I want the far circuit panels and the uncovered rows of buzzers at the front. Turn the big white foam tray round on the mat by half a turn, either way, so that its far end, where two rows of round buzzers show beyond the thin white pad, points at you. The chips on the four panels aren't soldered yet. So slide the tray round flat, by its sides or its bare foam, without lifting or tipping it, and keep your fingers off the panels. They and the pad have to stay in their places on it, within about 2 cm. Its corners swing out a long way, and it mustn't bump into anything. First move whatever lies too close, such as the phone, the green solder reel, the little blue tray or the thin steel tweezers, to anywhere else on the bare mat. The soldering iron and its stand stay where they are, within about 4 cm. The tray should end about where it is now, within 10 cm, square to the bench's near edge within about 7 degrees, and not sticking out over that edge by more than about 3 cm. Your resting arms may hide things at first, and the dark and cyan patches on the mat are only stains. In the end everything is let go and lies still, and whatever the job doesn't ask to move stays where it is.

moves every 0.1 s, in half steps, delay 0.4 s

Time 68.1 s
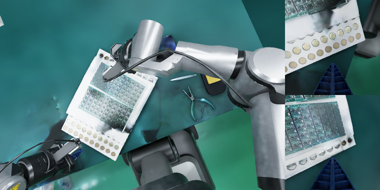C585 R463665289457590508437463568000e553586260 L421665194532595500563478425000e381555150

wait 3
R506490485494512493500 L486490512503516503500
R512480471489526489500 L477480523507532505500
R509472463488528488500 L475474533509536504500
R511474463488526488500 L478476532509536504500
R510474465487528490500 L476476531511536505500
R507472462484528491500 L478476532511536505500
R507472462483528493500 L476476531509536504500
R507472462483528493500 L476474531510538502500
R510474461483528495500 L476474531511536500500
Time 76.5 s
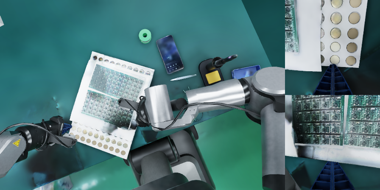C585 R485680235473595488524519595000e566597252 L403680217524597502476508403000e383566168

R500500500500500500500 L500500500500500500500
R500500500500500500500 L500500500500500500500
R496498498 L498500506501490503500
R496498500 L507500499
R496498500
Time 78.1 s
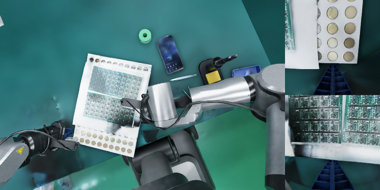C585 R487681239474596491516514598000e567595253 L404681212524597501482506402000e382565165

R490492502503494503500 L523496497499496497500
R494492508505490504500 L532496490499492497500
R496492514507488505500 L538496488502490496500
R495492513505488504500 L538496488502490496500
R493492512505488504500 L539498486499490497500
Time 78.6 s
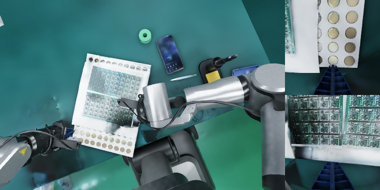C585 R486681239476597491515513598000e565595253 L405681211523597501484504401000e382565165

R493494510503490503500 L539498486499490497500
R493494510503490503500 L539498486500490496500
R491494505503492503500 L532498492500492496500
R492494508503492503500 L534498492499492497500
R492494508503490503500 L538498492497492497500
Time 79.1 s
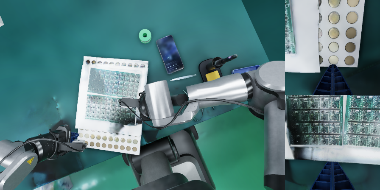C585 R488681243477597494506507600000e565593254 L411680207522598502494503400000e382564164

R493494510502488505500 L541498489495492496500
R492494510500488504500 L541498489497490497500
R494494508501490503500 L544498488498492495500
R491494505503492503500 L535498493498494495500
R491494505500492504500 L535496493497494497500
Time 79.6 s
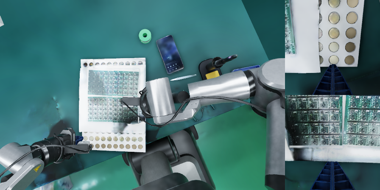C585 R490681247477597496496504600000e566591255 L417680203522598501505500400000e382564163

R491494507500488504500 L538496492495492496500
R491494511500488504500 L544496493494492493500
R492494510500488504500 L542498494495492496500
R493496510501488503500 L544496494495492496500
R492496503501492503500 L534496497498496495500
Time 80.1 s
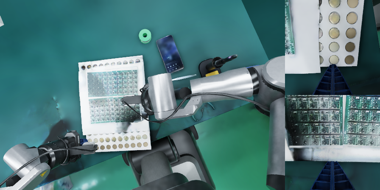C585 R491680250478597496488502599000e567589256 L422680200523597498512496401000e382565163

R490496502500492504500 L532496501498494495500
R491496507500490504500 L538496498496492494500
R493496512498488504500 L545496497494492493500
R493496512500488504500 L547496496492492492500
R492494510500490504500 L543496496494492493500
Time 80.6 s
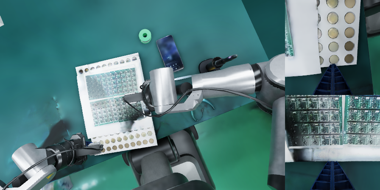C585 R492680253478597495479500598000e567587257 L428680197524597495521490403000e382567165

R492496508499488502500 L542496498493492495500
R491496507499486502500 L539496499492492494500
R490496509498486504500 L541494500492492492500
R490496509497486503500 L536496502492492492500
R491496505497490501500 L531496504494494493500
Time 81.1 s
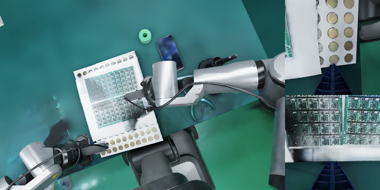C585 R492680257478597494469499595000e567586258 L435680194527596490528482406000e383569167

R496498509 L512500498
R504502510 L496504490
R504502510 L495504491
R513496510 L488498488
R520492509 L482492490
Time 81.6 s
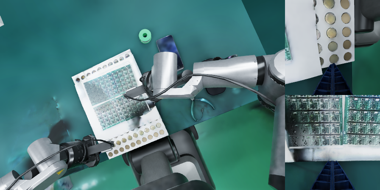C585 R492680260478597491459499591000e567584259 L441680193532594485533475409000e384571169

R524490510 L481490488
R517494505 L489492491
R520460509 L486458487
R524424515 L479424483
R514442519 L483446493
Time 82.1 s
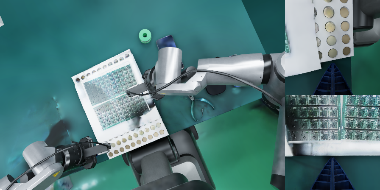C585 R496679263478597491459499591000e570581259 L437679190532594485533475409000e382567165

R503480508 L496484500
hold
hold
hold
hold
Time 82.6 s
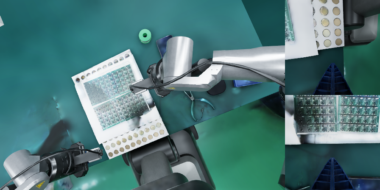C585 R499669265477597491459499591000e575575259 L434669188532594485533475409000e381559160

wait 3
R529478499500500500540 L472476504500500500540
R556456495500500500540 L442454508500500500540
R570444499502502501540 L422446515501498503540
R568444498502500501540 L424446516501498503540
R566444497500500500540 L424446516501498503540
R566444497500500500540 L424446516501498503540
R567446500502500501529 L425446514501498503527
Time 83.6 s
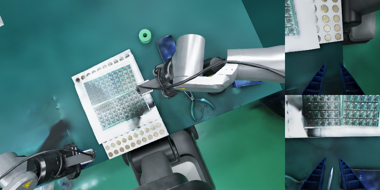C585 R508662264478597491460499591042e582569257 L426661189533593484531474409043e381554157

R567446500502502501515 L425446514502498501512
R539468501502502501505 L452468510
R512490503 L480490507
hold
hold
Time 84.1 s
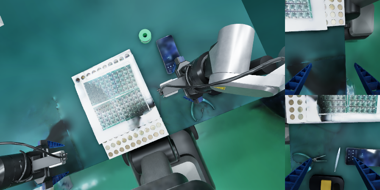C585 R526648263477597491459499591099e596556250 L408648191532593484531474409100e382546150

hold
hold
hold
hold
hold
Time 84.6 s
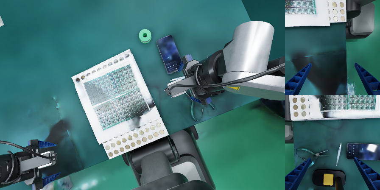C585 R527647263477597491460499592100e599553247 L406646192532594485532474409100e383544149

hold
hold
hold
hold
hold
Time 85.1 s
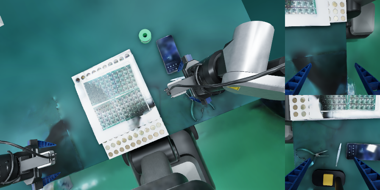C585 R527646263477597491460499592100e599553247 L406646192532594485532475409100e383544149

hold
hold
hold
hold
hold
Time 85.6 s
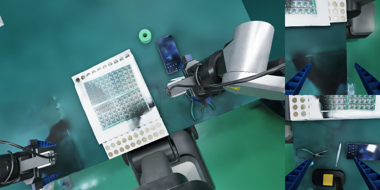C585 R527646263477597491460499592100e599553247 L406646192532594485532475409100e383544149

done
